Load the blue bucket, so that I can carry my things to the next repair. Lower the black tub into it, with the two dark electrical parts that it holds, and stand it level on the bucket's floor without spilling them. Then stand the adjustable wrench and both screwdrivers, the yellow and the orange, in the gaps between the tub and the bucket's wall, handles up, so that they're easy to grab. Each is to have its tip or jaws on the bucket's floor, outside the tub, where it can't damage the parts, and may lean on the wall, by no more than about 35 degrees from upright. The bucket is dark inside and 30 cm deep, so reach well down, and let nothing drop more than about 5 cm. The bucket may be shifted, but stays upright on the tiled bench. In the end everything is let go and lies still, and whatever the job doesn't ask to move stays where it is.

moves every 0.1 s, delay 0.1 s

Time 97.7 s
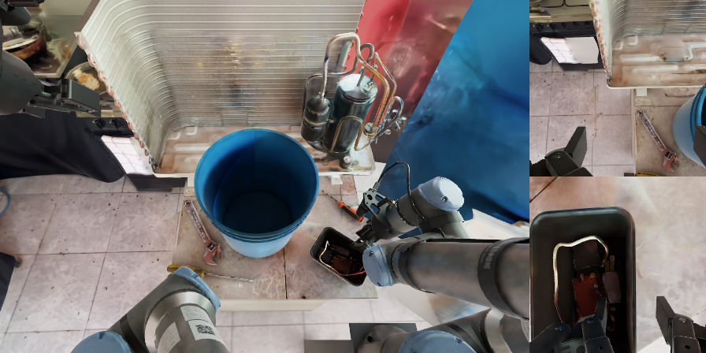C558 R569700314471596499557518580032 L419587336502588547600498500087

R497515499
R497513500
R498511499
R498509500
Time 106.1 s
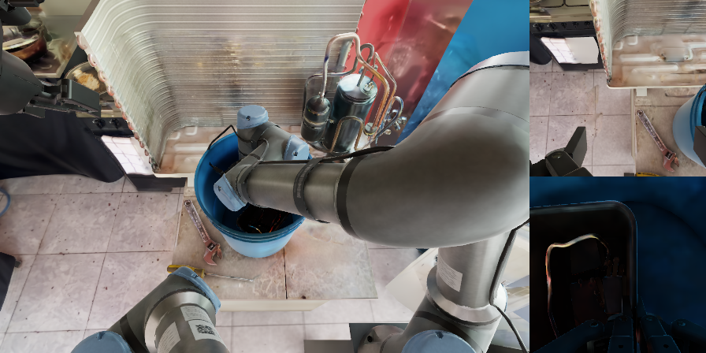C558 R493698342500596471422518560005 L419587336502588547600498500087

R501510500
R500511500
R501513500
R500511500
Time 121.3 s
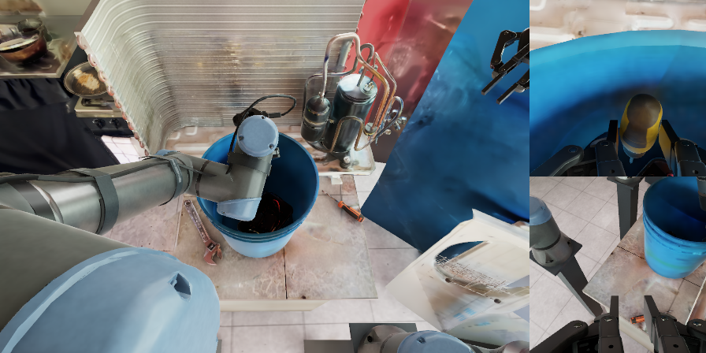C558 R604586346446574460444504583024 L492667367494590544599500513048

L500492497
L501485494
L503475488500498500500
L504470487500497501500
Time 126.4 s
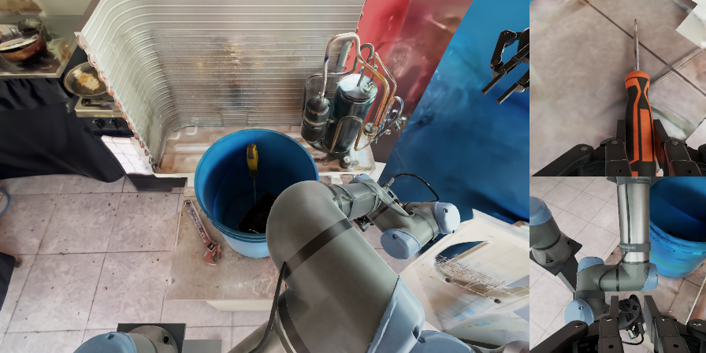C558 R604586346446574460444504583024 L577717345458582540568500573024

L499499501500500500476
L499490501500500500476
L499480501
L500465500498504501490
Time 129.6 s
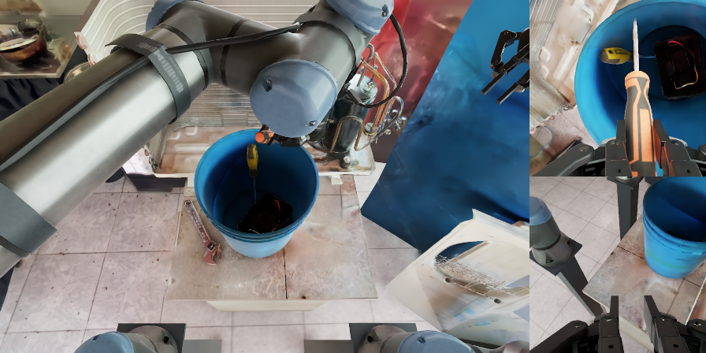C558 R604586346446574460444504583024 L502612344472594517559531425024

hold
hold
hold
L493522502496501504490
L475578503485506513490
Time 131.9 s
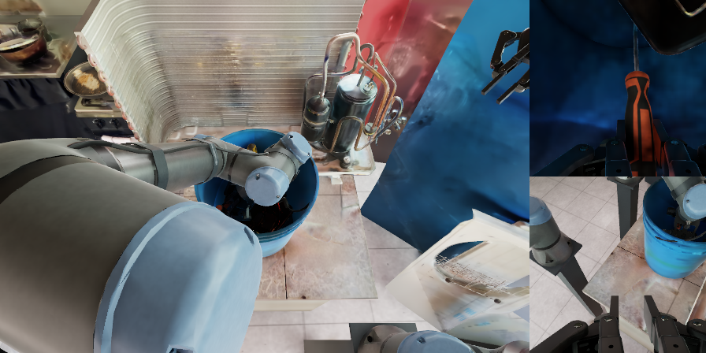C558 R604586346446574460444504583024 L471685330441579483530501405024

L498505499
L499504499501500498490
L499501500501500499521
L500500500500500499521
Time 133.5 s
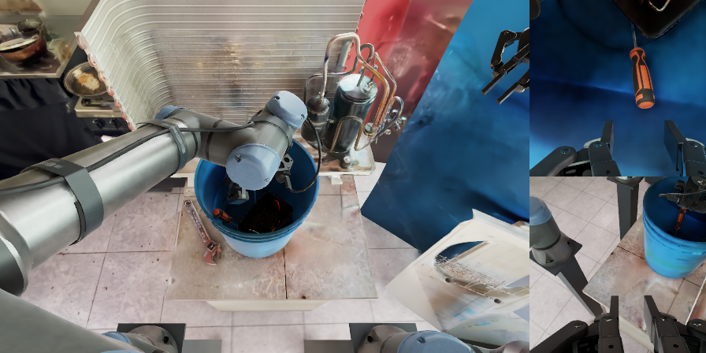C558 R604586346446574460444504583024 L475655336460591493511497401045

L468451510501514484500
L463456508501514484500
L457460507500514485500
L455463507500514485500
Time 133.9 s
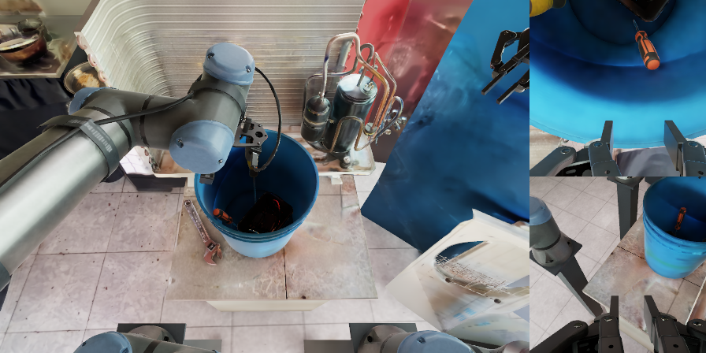C558 R604586346446574460444504583024 L460637340481598499490497401045

L453465506500514485500
L452465507501514484500
L452465507501515484500
L452465507501514484500
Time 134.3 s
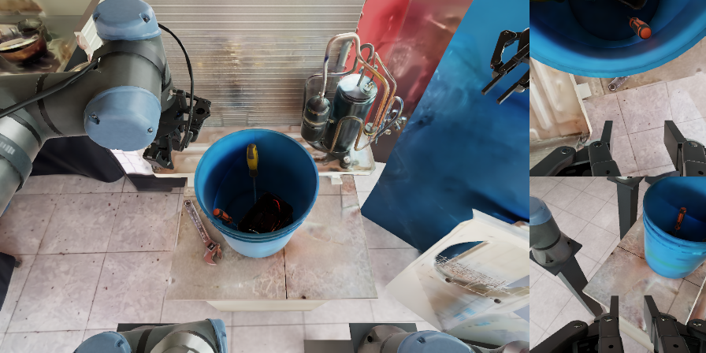C558 R604586346446574460444504583024 L444626342498600501474500403045

L469478505501509490500
L487490502501504496500
hold
hold
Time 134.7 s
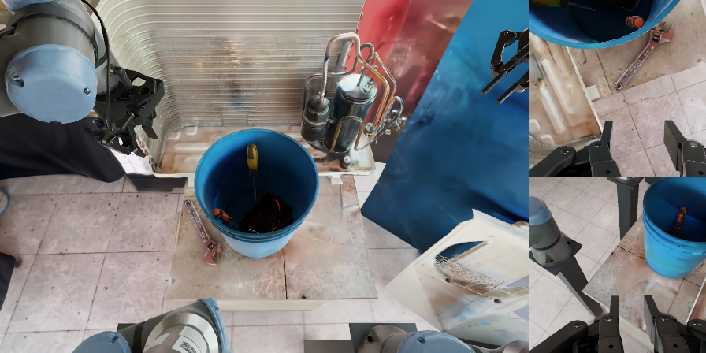C558 R604586346446574460444504583024 L437620343507600501466504406045

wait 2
L500510503499502499500
L499536512496508498500
L499573520492516495500
L501608521489524492500
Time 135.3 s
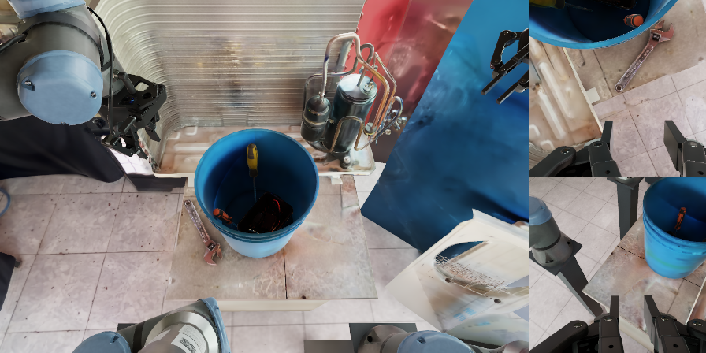C558 R604586346446574460444504583024 L436637348510599494454499411045

L507631512487529490500
L513640497487531488500
L519636481488531487500
L521620469489527486500
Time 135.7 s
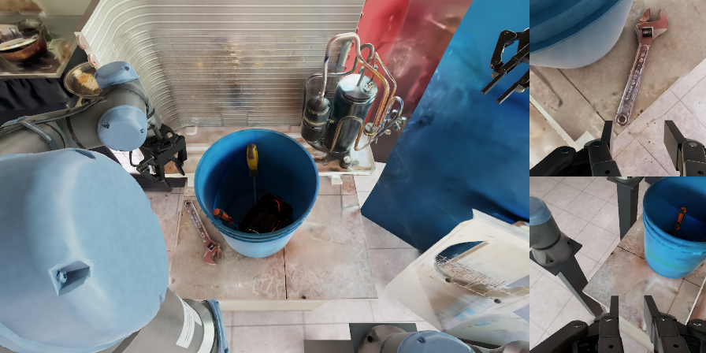C558 R604586346446574460444504583024 L440680347517595476427496432045

L521594466491521488500
L514559474494513492500
L507526487498506496500
L502506497
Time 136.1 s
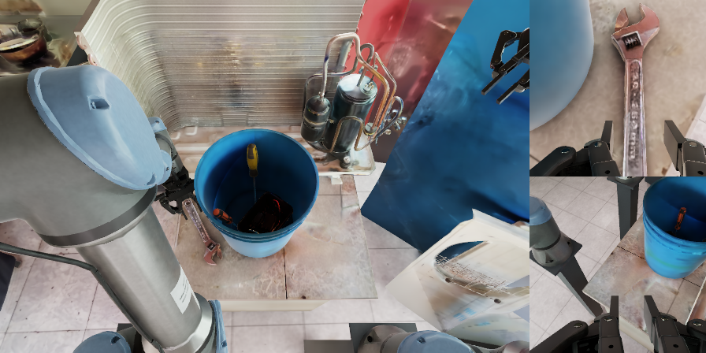C558 R604586346446574460444504583024 L445706338521591464415499448045

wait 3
L500506500
L501511499
L501515498
L502515497
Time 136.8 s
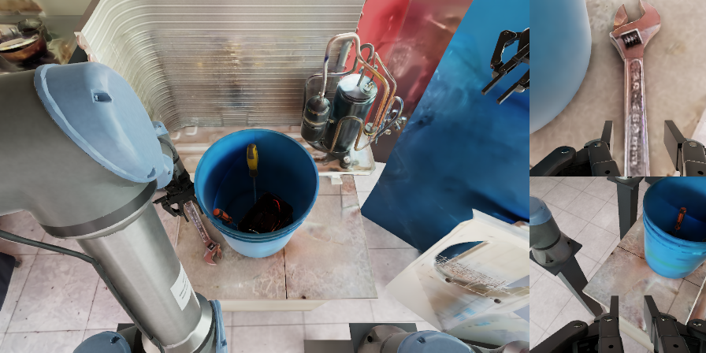C558 R604586346446574460444504583024 L445709337522591464414500448045

L502515497
L503515496
L503514495
L504513495
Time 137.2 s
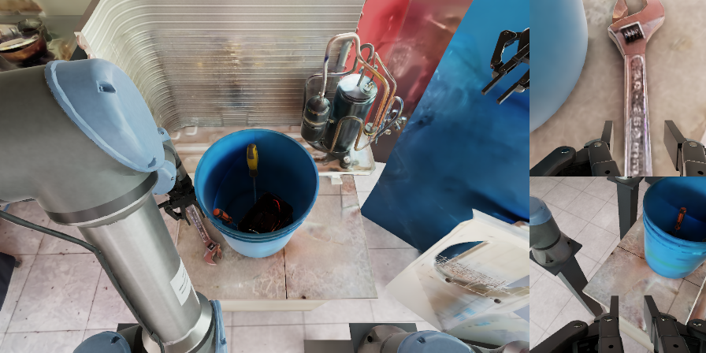C558 R604586346446574460444504583024 L446714336522591464415500448045

L503510496
L503509496
L502506497
L502505497
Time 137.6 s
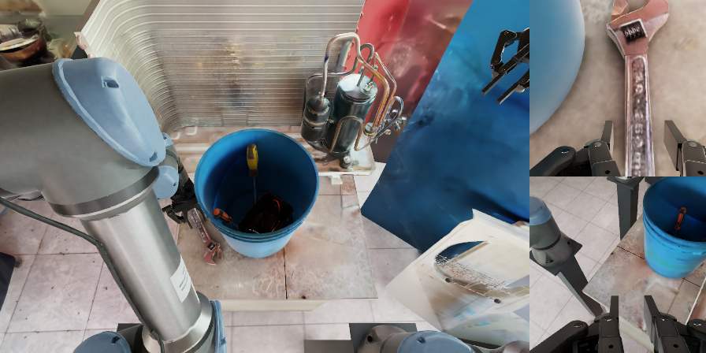C558 R604586346446574460444504583024 L447717335522591464415500448045

L501502499500500500460
L501501499500500500460
L501500500500500500460
L501500499499500500471
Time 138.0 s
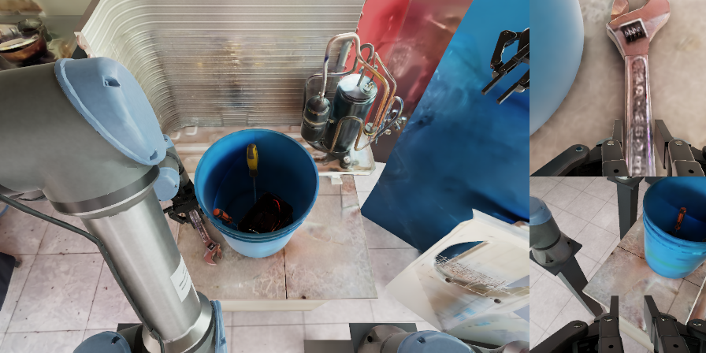C558 R604586346446574460444504583024 L447717335522591464415500448025

L500500500500500500475
L500500500500500500475
L498491501500500500475
L498480500
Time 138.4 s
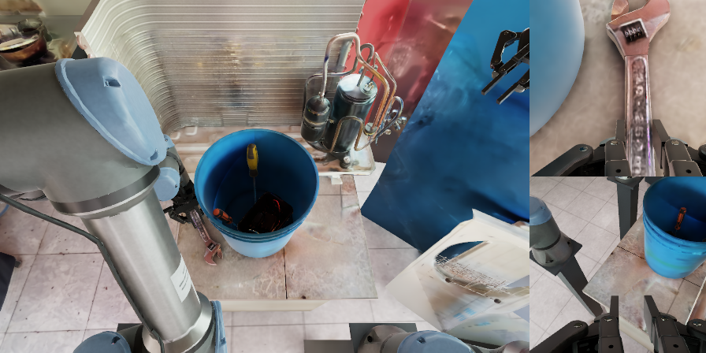C558 R604586346446574460444504583024 L447717335522591464414500448025

L492466501
L486461501
L477453501
L473449501
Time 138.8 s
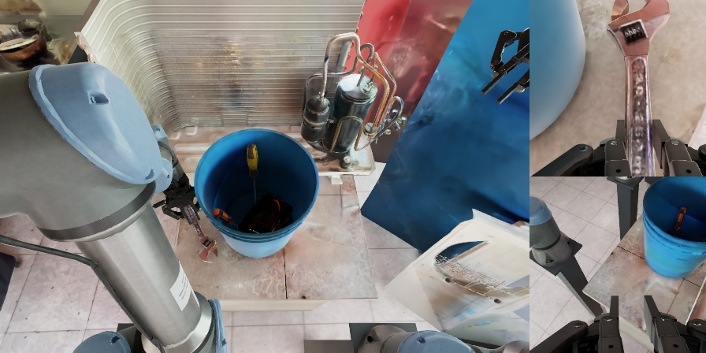C558 R604586346446574460444504583024 L443704334522590463414500448025

L468444502
L467444502
L465444502502499501490
L465445501502499502490
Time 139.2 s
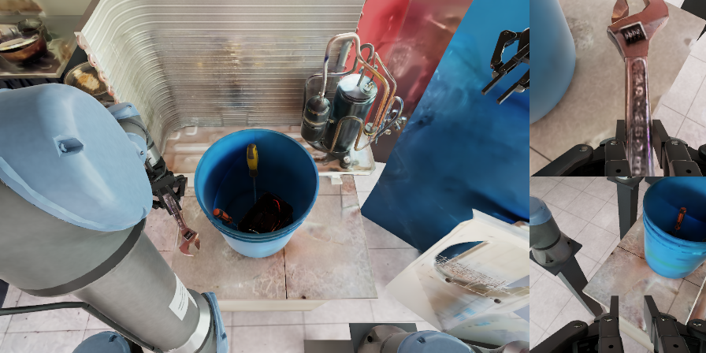C558 R604586346446574460444504583024 L430681335522591464415500448025

L464445501507496507490
L464445502510494512490
L466444501513491515490
L467444501512491515490
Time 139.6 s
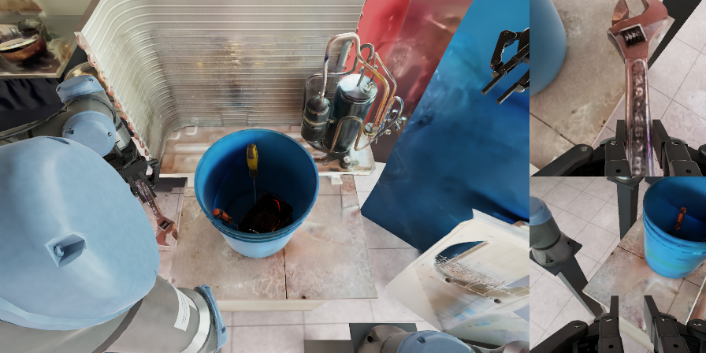C558 R604586346446574460444504583024 L419664336513596475418496442025

L474442501513491515490
L479439503513492515490
L495437505513492515490
L506437506513492515490
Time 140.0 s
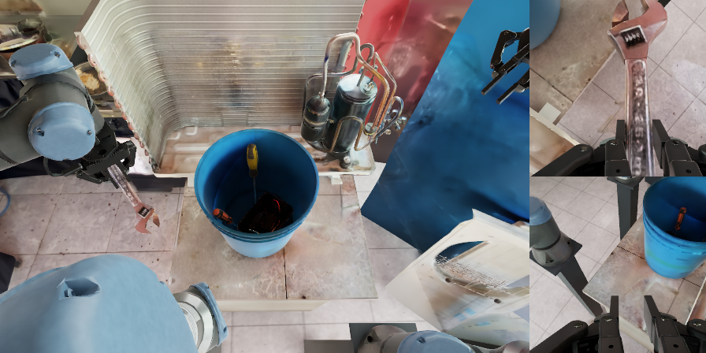C558 R604586346446574460444504583024 L411642337496600492426492433025

L526443507513492515490
L534448508513492515490
L545455509513492514490
L547459508513492514490
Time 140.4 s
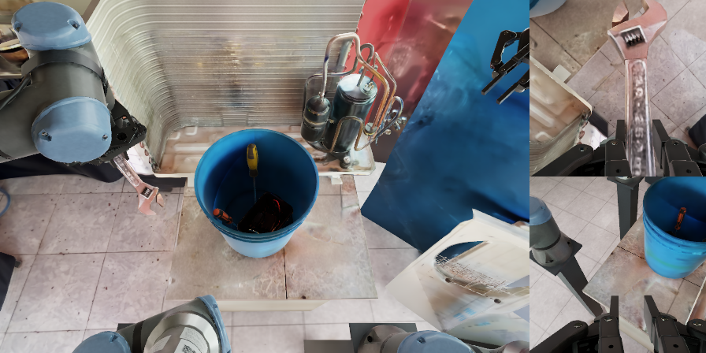C558 R604586346446574460444504583024 L423623339478597507435491424025

L551461508513492514490
L551461508513491515490
L551461509513491515490
L551463508513492515490
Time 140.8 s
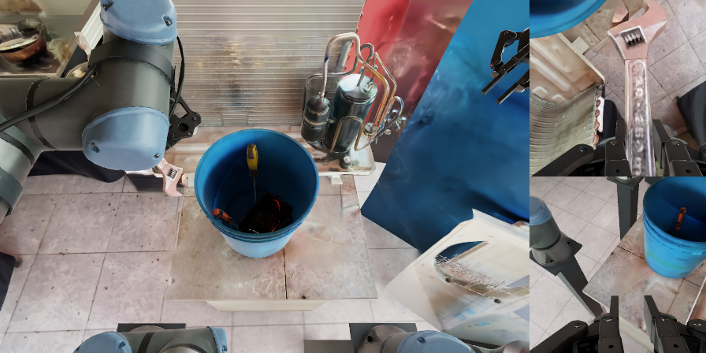C558 R604586346446574460444504583024 L442610342460589519446493416025

L551463508513492515490
L551463508513492514490
L532475506508495509490
L514489503504498504490
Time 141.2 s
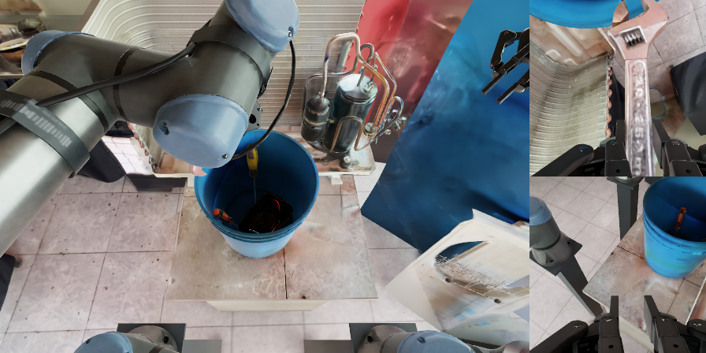C558 R604586346446574460444504583024 L459597344443577528454498411025

hold
hold
hold
hold
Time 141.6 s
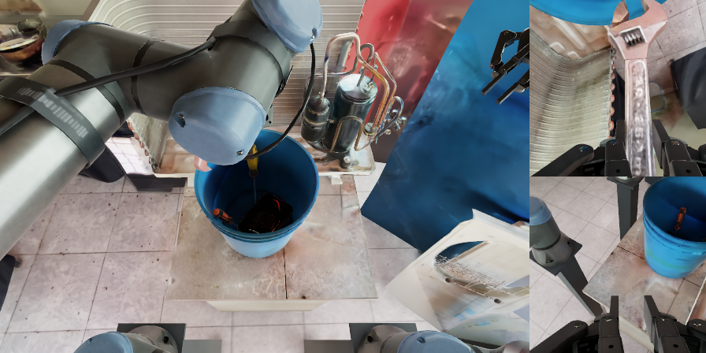C558 R604586346446574460444504583024 L459597344443577528455499411025

L502508503
L510531512500498500490
L520564522501495499490
L527595525502493499490
L529616519503492500490
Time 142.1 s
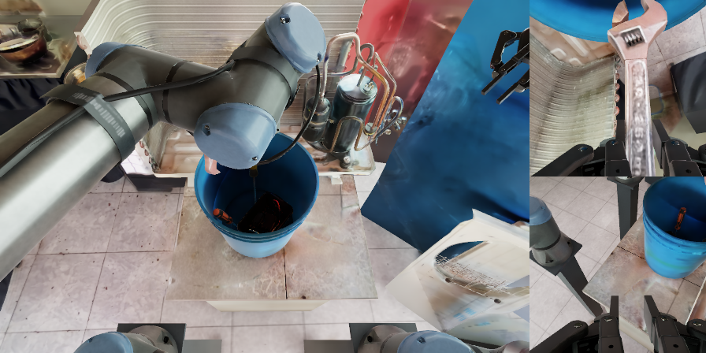C558 R604586346446574460444504583024 L465616351442577526459500409025

L528625507504492501490
L522622495504491501490
L516608484504492501490
L509585481503494501490
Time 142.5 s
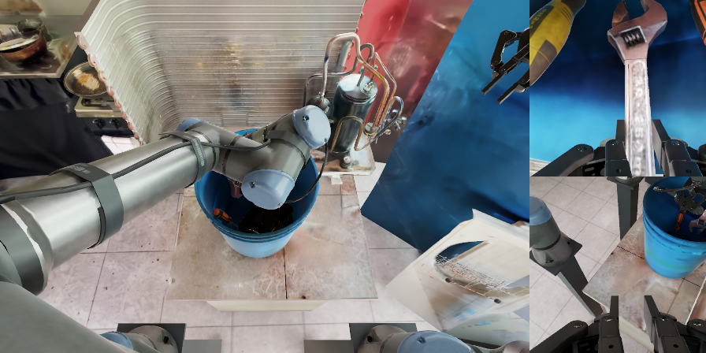C558 R604586346446574460444504583024 L474664349439575523470505405025

L505553485502497501490
L501524493
L500505498
hold
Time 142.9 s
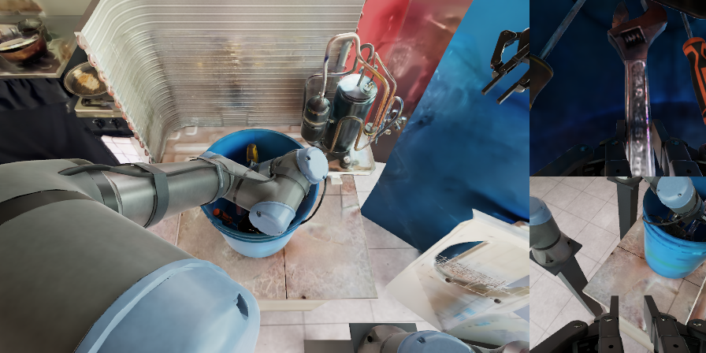C558 R604586346446574460444504583024 L475674347438575523472506404025

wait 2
L499505500499500498490
L498510499499500495490
L497513499498500494490
L497512499498499495490
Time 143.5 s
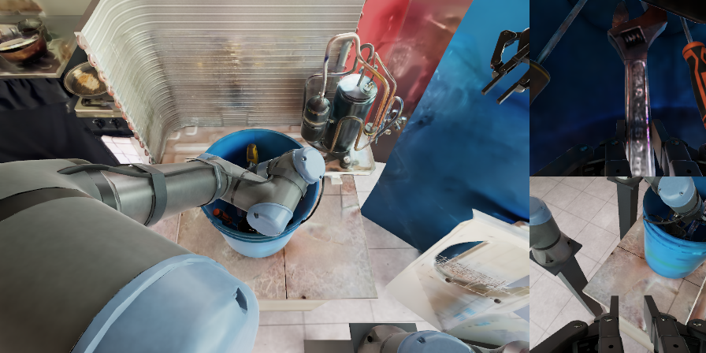C558 R604586346446574460444504583024 L474677346441578522472506404025

L498508500499499496490
L498508499499500497490
L499506499
L499504500499500499490
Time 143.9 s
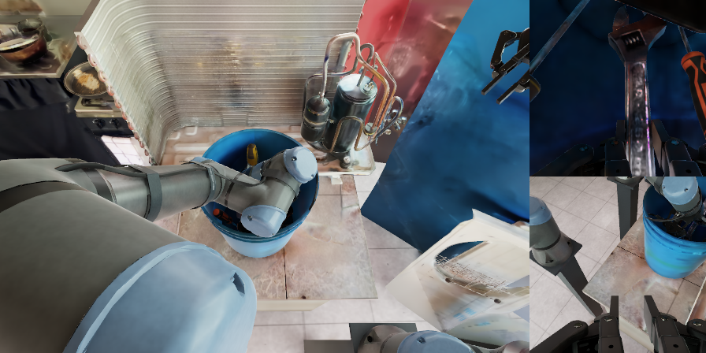C558 R604586346446574460444504583024 L474679346444580521472505404025

L499503500500499499520
L499502500500499499520
L500501500500500499520
L500501500500500500513
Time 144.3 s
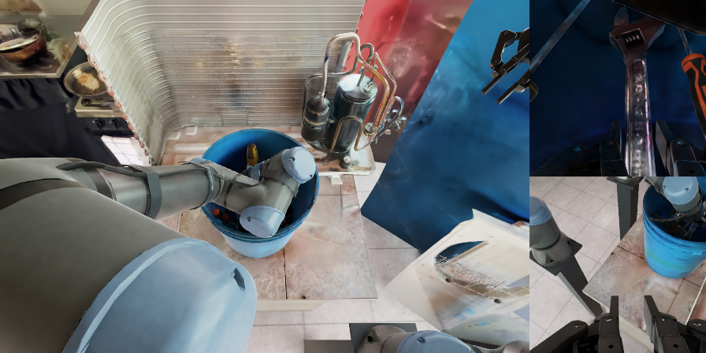C558 R604586346446574460444504583024 L474680346445581521472506404043

L504493499
L507485498
L512473497
L514467497
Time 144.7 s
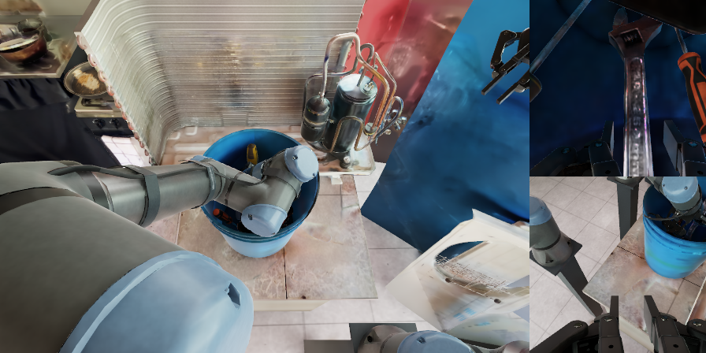C558 R604586346446574460444504583024 L476676345444580520473505404044

L513455497498500494500
L511449497497500490500
L510441497495500484500
L512440497494499482500
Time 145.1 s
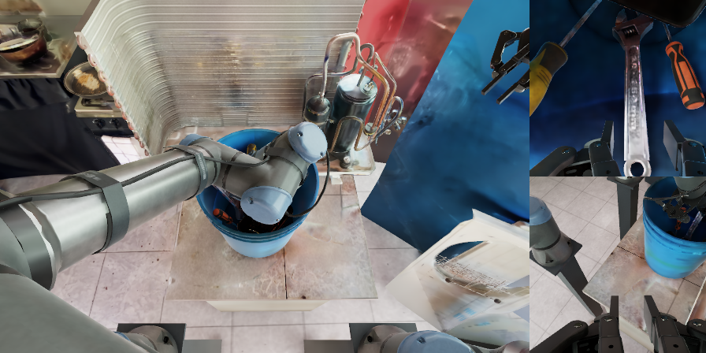C558 R604586346446574460444504583024 L480659343452586517473504404044

L513437496493499479500
L514437496493499479500
L515437495494500479500
L515437495494499480500
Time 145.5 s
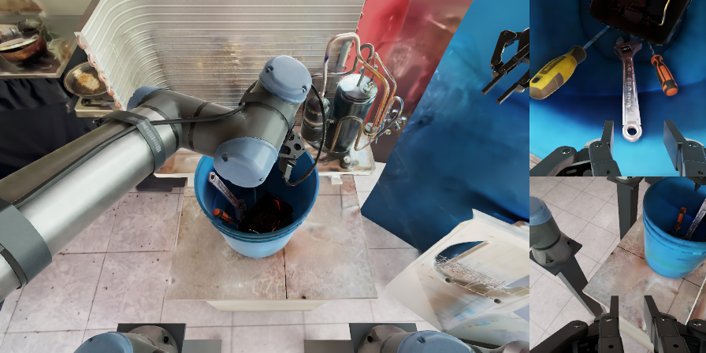C558 R604586346446574460444504583024 L485636341476597508475502403044

L516438494494499480500
L516437495493499480500
L510460497496500487500
L504482500499500494500
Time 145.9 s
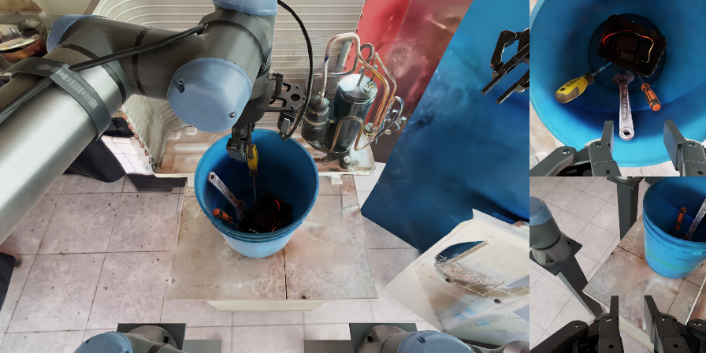C558 R604586346446574460444504583024 L490615339500600500476500403044

hold
hold
hold
hold
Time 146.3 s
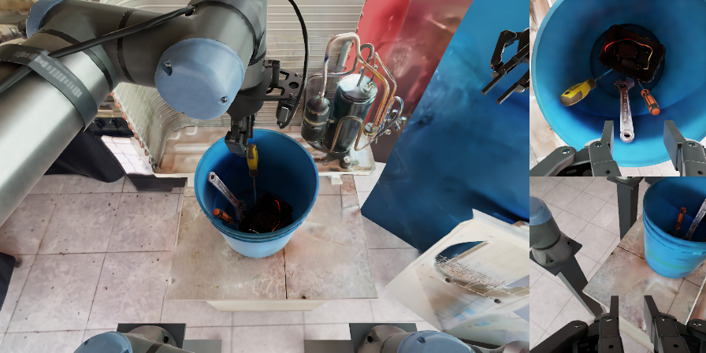C558 R604586346446574460444504583024 L490615340500600500476500403044

hold
hold
hold
hold
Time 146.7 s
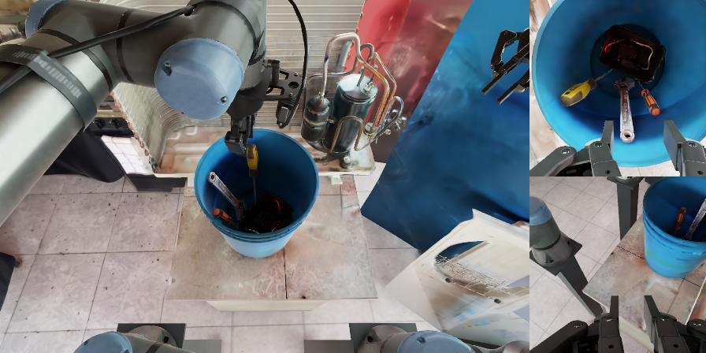C558 R604586346446574460444504583024 L490615340500600500476500403044

hold
hold
hold
hold
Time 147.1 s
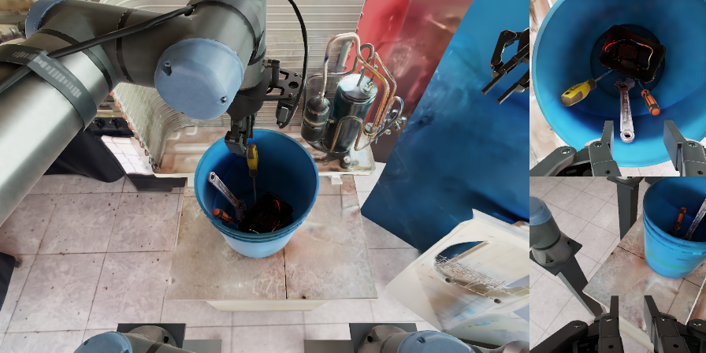C558 R604586346446574460444504583024 L490615340500600500476500403044

hold
hold
hold
hold
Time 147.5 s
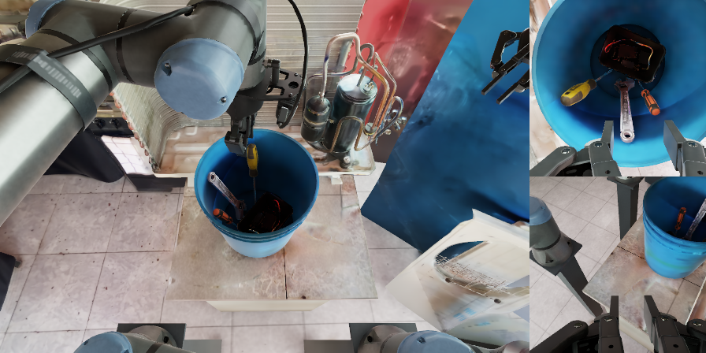C558 R604586346446574460444504583024 L490615340500600500476500403044

done
